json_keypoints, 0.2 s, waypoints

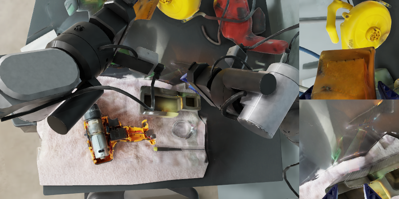R 321 -41 120, 38 20 -90, -55 -74 -39, 31. L 438 111 277, 65 -59 -48, -40 26 -88, 72. Camera 146 203 874, 17 -19 -97, -4 -98 18
{"right": {"points": [275.0, -64.9, 228.1, 334.7, -22.6, 129.5, 306.4, -60.3, 109.5]}, "left": {"points": [359.8, 182.3, 334.1, 419.2, 123.2, 236.7, 456.1, 99.0, 317.0]}}

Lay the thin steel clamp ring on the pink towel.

{"right": {"points": [292.6, -118.7, 228.7, 362.6, -90.4, 132.0, 327.3, -121.3, 111.0]}, "left": {"points": [359.7, 182.4, 334.0, 427.4, 118.1, 254.4, 448.0, 104.6, 299.1]}}
